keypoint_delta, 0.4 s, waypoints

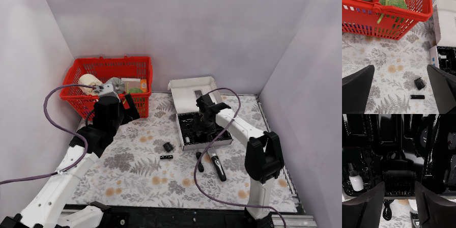R 181 777 484, -5 94 34, 99 0 14, 47. L -174 556 445, -1 41 91, 95 -28 14, 85. Camera 858, 2 79 62, 100 -2 0

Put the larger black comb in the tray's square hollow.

R498488495540497513448498501 L500500500500500500500500500
